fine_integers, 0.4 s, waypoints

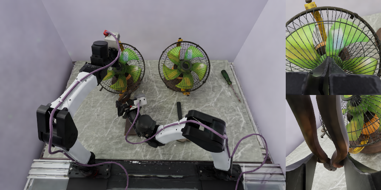R 276 150 194, 86 48 18, 51 -81 -28, 45. L 482 181 282, 91 -23 -34, -24 -97 1, 0. Camera -162 24 872, 57 4 -82, 2 -100 -3
27603,15025,19422,-16940,-1915,-18760,4530,48228,18145,28203,24361,-2951,17161,0

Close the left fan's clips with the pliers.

26895,19899,17121,-17124,-3864,-19002,0,48564,18630,25831,24959,-3035,16452,0
